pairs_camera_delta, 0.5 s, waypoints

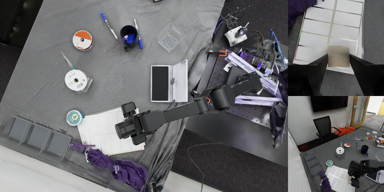R -71 133 800, -37 18 91, -33 -94 5, 47. Camera 855, 0 -6 -100

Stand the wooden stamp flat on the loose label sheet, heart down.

position x=-3 y=+4 z=+25 rotation rx=+0.0 ry=+0.1 rz=+0.1 grip=-10
